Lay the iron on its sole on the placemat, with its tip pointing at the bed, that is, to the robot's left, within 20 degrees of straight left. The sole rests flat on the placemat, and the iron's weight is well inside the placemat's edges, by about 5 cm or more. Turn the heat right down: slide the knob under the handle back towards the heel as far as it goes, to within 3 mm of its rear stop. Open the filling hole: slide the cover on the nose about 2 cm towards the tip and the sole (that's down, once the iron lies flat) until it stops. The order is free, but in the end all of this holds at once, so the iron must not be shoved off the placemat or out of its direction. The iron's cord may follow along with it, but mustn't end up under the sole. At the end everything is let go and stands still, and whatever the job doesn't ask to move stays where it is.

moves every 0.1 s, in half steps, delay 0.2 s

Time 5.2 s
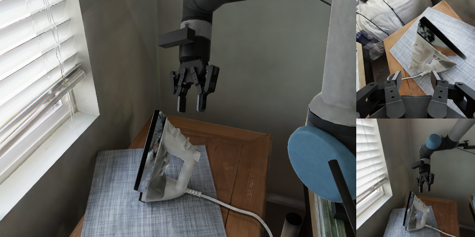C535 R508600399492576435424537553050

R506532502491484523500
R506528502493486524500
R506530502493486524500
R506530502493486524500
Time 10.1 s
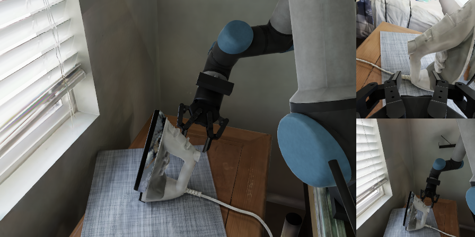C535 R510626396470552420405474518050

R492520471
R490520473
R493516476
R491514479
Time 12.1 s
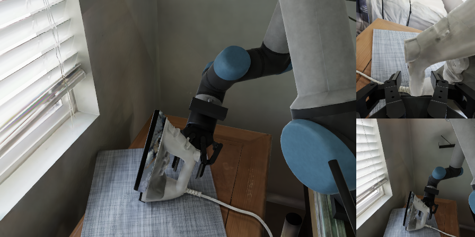C535 R505635383471552420405474518050

R498502494
R498502494
R498504494
R496504494
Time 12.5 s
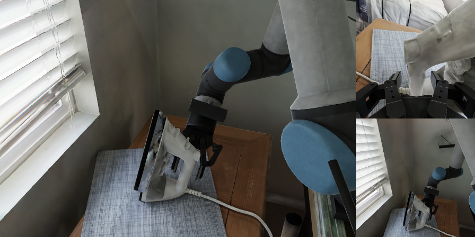C535 R505636382471552420405474518050

R496504494
R496504494
R496504494
R496504492
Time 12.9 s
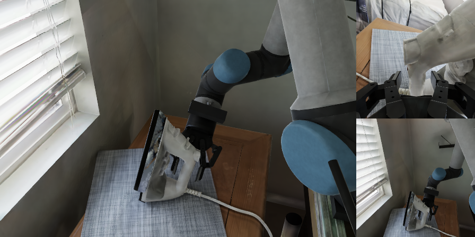C535 R505636382470552420405474518050

R498502494
R498502496
hold
hold
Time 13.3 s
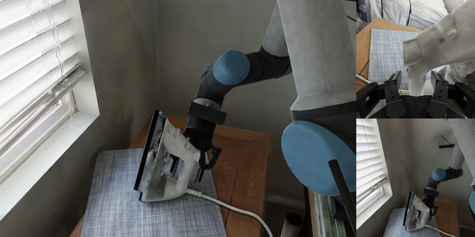C535 R504637381471552420405474518050

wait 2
R500500500502500500460
R500500500502500500460
R500500500500500500460
R500498500500500500466
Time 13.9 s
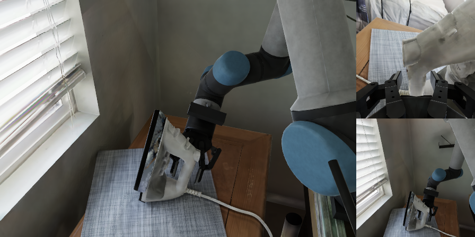C535 R504637381471553420405474518034

R500498500500500500473
R500500500502500500473
R500500502500500500473
hold
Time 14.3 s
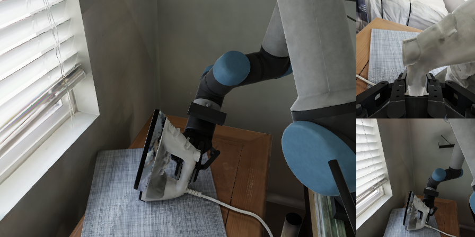C535 R504637381471553420405474518027

hold
hold
hold
R502474500500494494490
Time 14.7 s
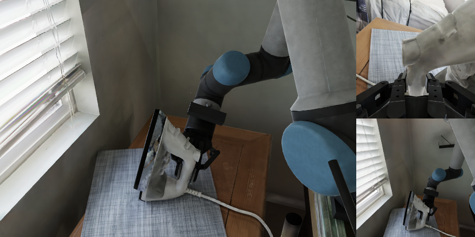C535 R504637381471553420405474518027

R502450498501488488490
R504438498501476482490
R504446498503470478490
R504458498503466476490
R504466496506466474490
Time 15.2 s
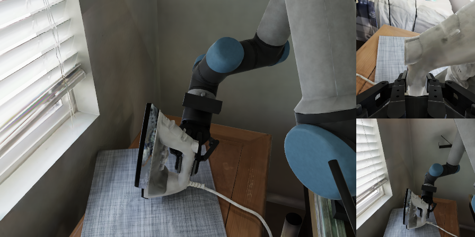C535 R505628380486555418402484506026

R506474496506466474490
R506474496508466474490
R506476496508466474490
R506478496508466474490
